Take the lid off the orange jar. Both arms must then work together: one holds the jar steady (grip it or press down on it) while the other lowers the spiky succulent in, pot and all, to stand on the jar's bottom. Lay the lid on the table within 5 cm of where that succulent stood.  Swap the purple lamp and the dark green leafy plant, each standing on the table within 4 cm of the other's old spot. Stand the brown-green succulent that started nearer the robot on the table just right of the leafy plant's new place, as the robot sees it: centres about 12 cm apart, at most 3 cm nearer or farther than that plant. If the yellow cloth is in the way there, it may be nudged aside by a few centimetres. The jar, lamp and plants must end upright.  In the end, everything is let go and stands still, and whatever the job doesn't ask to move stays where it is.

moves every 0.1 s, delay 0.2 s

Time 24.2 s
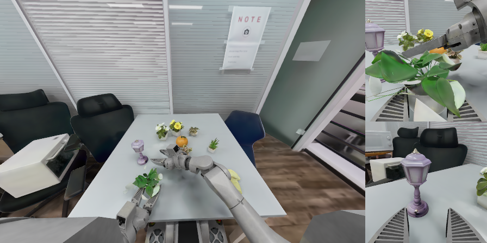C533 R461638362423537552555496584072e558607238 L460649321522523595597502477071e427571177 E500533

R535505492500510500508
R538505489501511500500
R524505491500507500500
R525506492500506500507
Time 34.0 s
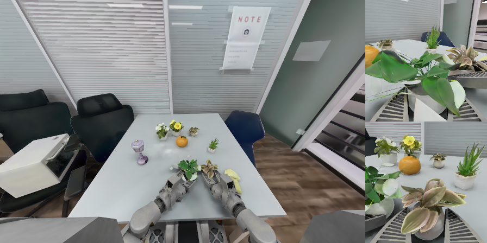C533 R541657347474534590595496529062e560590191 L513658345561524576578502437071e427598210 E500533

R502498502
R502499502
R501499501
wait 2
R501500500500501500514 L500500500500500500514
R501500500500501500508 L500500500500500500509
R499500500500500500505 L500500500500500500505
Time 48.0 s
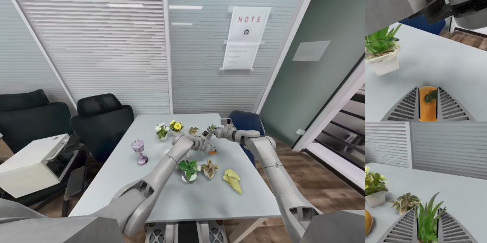C531 R555622421467541585593496537036e572600267 L554649395562561550561502421030e451590290 E500533

R493499499 L498487498
R486498498500498500490 L495474496
R479497497499496500490 L487470495500499499506
R475496497499496500490 L479472495501498499506
R484496499 L483485496
R486497499500498500490 L478494496501498499514
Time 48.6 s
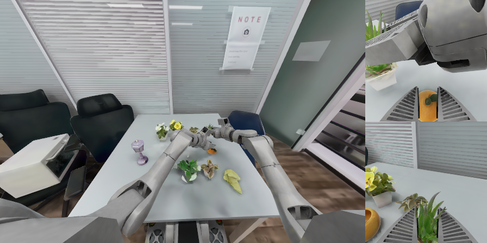C531 R548621420464542583591497541036e571600267 L551639393563560550562502421033e449590289 E500533

R482497498500497499490 L467495497502497498514
R479496497500497500490 L463496495502497498508
R479496498500497500490 L464498495502497497514
R478496498500497500490 L464500495502496497513
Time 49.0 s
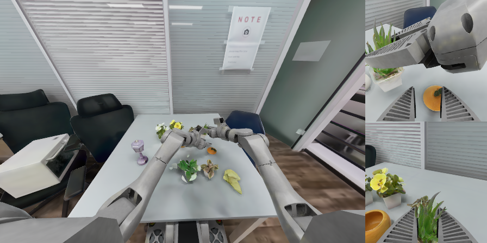C531 R540620419460542582589497545036e570600268 L541634392562557554564502424047e443594284 E500533

R479496498501497499490 L465502495502496498507
R479496498500497499490 L466503495502496497512
R479495499500497500490 L465505496502495497511
R480495499500497500490 L466506495502495497506
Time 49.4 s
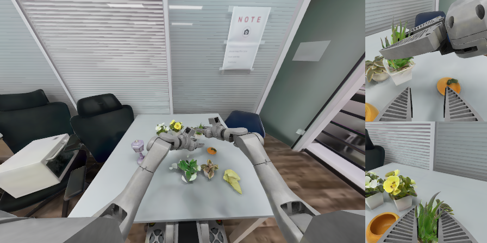C531 R530619418456542579587497550036e569600269 L526633392561552560569503428061e435597273 E500533

R482497498500497500490 L466506496502495497511
R484497499500498500490 L465508496502495498510
R485497499500498500490 L466508496502495498505
R492499500 L466508498503494497513
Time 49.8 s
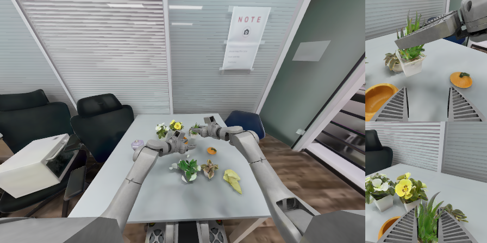C531 R522617417452541577584497554036e567599271 L511635391558547566574502433075e430599261 E500533

L465509499503494497513
R502501500 L466510498503494497507
L471512501504494497521
L477513502504495497520
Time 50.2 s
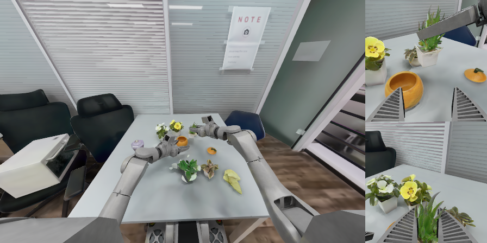C531 R518617417450541577583497555036e566599272 L497637392554542573580502440088e427600251 E500533

L482511503503495497511
L486508503502496498500
L494508505501498499512
L498507507501498499512
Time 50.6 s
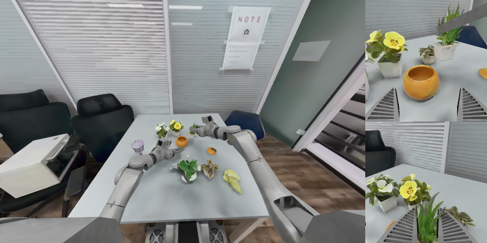C531 R519617417451541577583497555036e566599272 L488641393550535579584502446108e427600244 E500533

L500504508502498499506
L502502507
L501502506
L500502506
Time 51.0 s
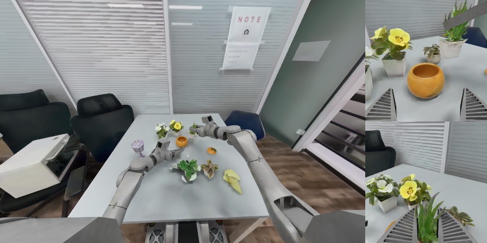C531 R519617417451541577583497555036e566599272 L487643396548533581586502448118e428601244 E500533

L501502506501499499500
L501501506
L501501504
L501500503
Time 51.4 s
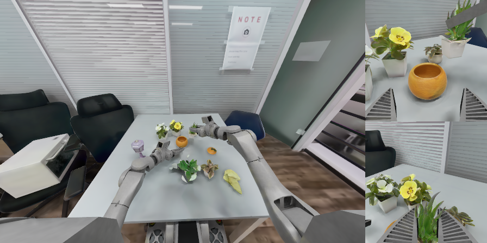C531 R519617417451541577583497555036e566599272 L487645398548532582586502449118e429601246 E500533

hold
hold
hold
hold
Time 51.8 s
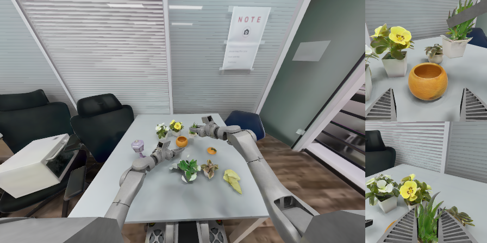C531 R519617417451541577583497555036e566599272 L487645399548532582586502449118e429601247 E500533

R494500500 L507504511
R488499499 L513510522
R479498499 L515511529
R474497499 L515510530
R482496500 L509504519
R482496500 L505501512
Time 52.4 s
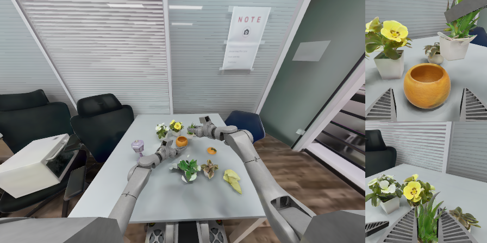C531 R514617417451542577584497555036e563599272 L492650407548532582586501449118e432601255 E500533

R478497500499500500490 L505504510
R477496499 L505504509
R482496501 L502501506501500501493
R484498500 L500500502501500501493
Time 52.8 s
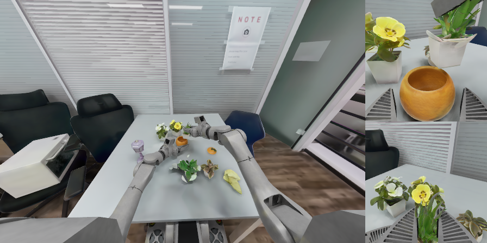C531 R506617416451542576584498555036e559599272 L495651412548532582586501449118e434601261 E500533

R487500500 L499501500500500500486
R489500500 L499502500500500500486
R492500500 L499501500500500501486
R494502500 L499500500500500501486
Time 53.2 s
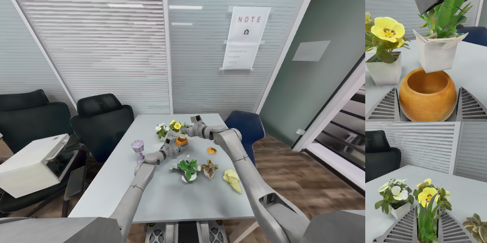C531 R501616416451542576584498555036e556599273 L496651413548531582586501449102e434600262 E500533

R496504501 L499500500500500500486
R495504501 L500501500500500500493
R495504500 L500500500500500500493
R495504500 L500500500500500500493
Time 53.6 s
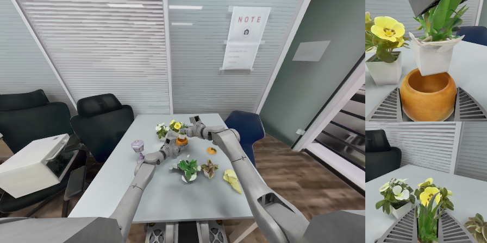C531 R500617416451542576584498555036e555599273 L496651413548532582586502449097e434600262 E500533

R496504499
R497502499
R497501499
R497501499
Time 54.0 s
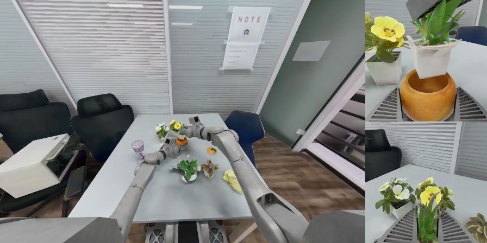C531 R499618416451542576584498555036e555599272 L496651413548531582586502449097e434600262 E500533

R497501499
hold
hold
hold
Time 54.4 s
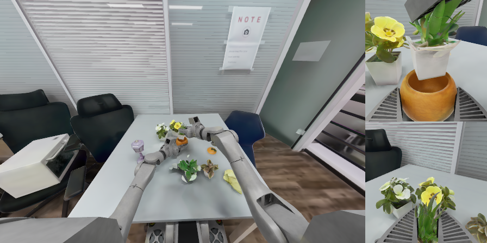C531 R499618416451542576584498555036e555599272 L496651413548531582586502449097e434600262 E500533

hold
R500502500
R500505501
R500506500
R501506500
R501506500
R501506500
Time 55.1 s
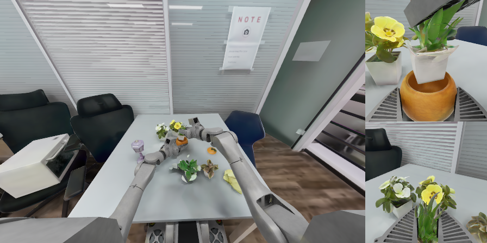C531 R498620416451542576583498555036e555599272 L496651413548531582586502449097e434600262 E500533

R501506500
R501506500
R501506500
R501506500
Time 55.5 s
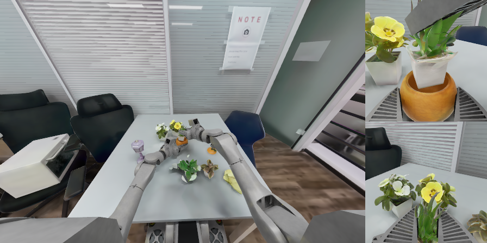C531 R498622416451542576584498555036e555599271 L496651413548531582586502449097e434600262 E500533

R501506500
R501505500
R501505500
R501506500
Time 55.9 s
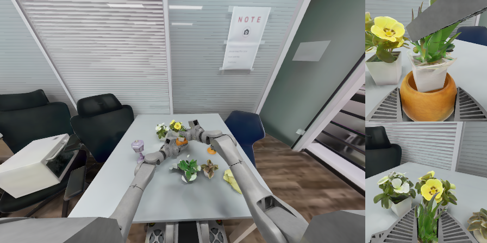C531 R498624416451542576584498555036e555599270 L496651413548531582586502449097e434600262 E500533

R501506500
R501506500
R501506500
R500507499
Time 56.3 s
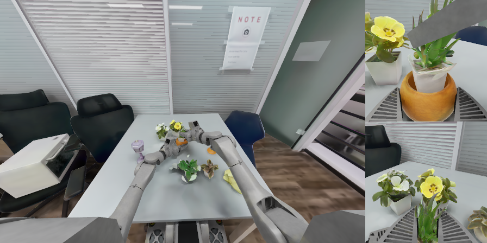C531 R499626417451542576584498555036e555600270 L496651413548531582586502449097e434600262 E500533

R500506499
R501506500
R501506500
R501506500
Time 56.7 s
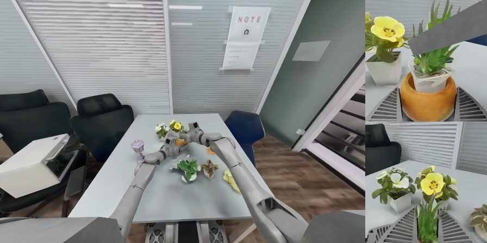C531 R499629416451542576583498555036e555600269 L496651413548531582586502449097e434600262 E500533

R501506500
R501505500
R501505500
R501505500
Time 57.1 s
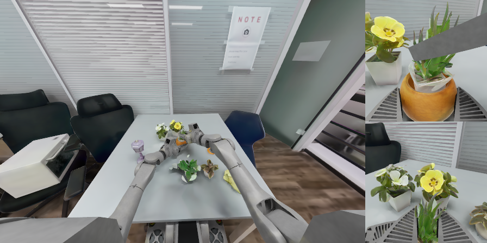C531 R499631416451542576583498555036e555600269 L496651413548531582586502449097e434600262 E500533

R501506500
R501507500
R501507499
R500506499
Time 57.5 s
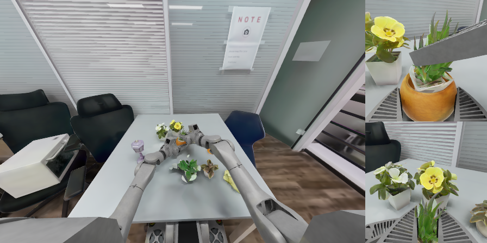C531 R499633417451542576584498555036e555600269 L496651413548531582586502449097e434600262 E500533

R501506500
R501506500
R501506500
R501506500
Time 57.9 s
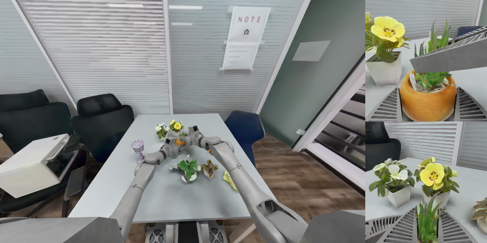C531 R499635416451542576583498555036e555600268 L496651413548531582586502449097e434600262 E500533

R501506500
R500505500
R500500500
R500500500500500500490
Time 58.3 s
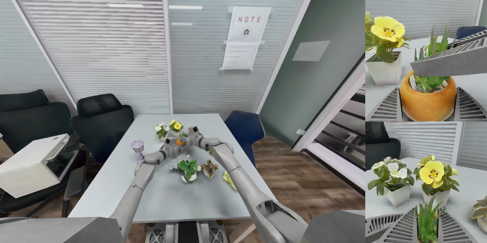C531 R499636417451541576583498555036e555600268 L496651413548531582586502449097e434600262 E500533

hold
hold
hold
hold
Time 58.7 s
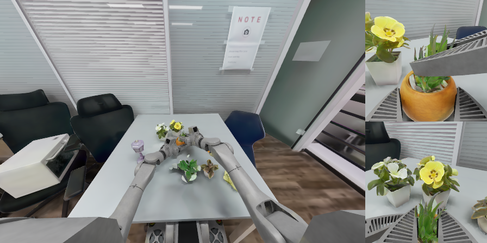C531 R499636417451541577583498555036e555600268 L496651413548531582586502449097e434600262 E500533

R500501500500500500537 L500500500500500500524
R500501500500500500537 L500500500500500500524
R500500500500500500524 L500500500500500500515
hold
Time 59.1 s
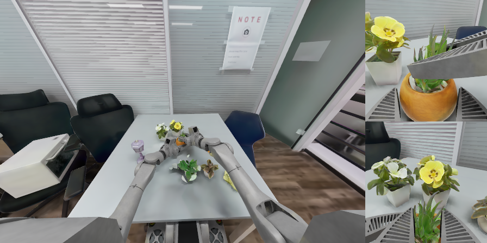C531 R499636417451541576583498555058e555600268 L496651413548531582586502449110e434600262 E500533

hold
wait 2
R507494489 L493495488
R514488479 L485490476
R513493485 L489497480
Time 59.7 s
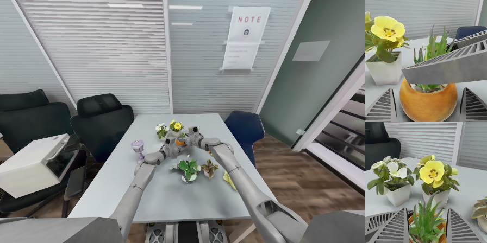C531 R499636416450541576583498555071e555600267 L495650413548531582586502449118e434600261 E500533

R512492484 L491496479
R515486480 L487488474
R516486478 L486489471
R512491483 L491494478
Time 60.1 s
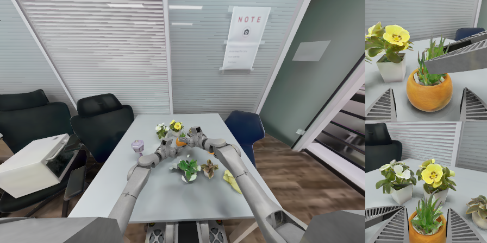C531 R503631409451541577583497555071e558602261 L490646405547531582586503449118e431601253 E500533

R513481482 L489484476
R516469478 L485470471
R511479485 L492481479
R504495494 L500497491
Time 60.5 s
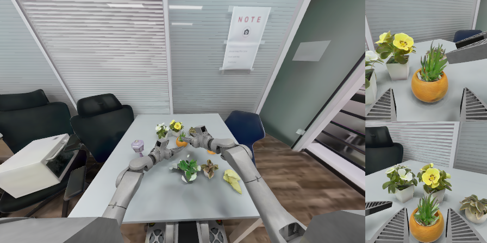C531 R508623401451541577583498555071e562603256 L484639396547531582586503450118e428601243 E500533

R502501499 L502502497
L502501498
L502501498
L502500498
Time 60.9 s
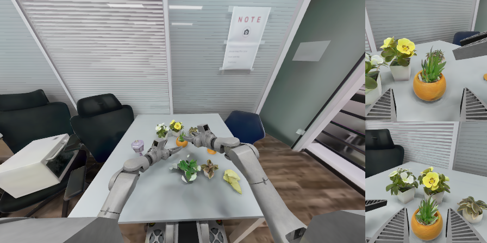C531 R510620399451541577583498555071e563603254 L482636392547531582586503450118e427600239 E500533

L501501498
hold
hold
hold
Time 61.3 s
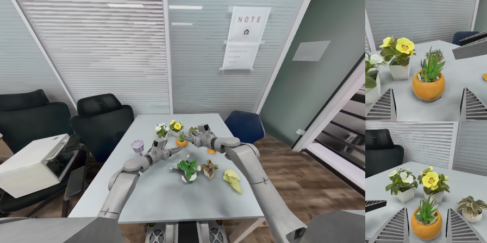C531 R510620399451541576583498555071e563603254 L483636392548532582586502449118e427600239 E500533

hold
hold
hold
hold
